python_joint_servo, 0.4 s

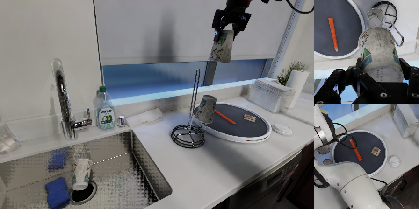R joints 36 4 -29 -86 -2 103 9, 632 76 461, 25 -2 -97, 3 100 -1, 65. Camera 131 559 469, 83 -36 -42, -37 -93 5
arm.servo_j([0.623, 0.061, -0.498, -1.493, -0.031, 1.805, 0.156])
arm.gripper.move(0.065)

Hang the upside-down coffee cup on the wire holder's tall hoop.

arm.servo_j([0.644, 0.203, -0.453, -1.328, 0.028, 1.752, 0.160])
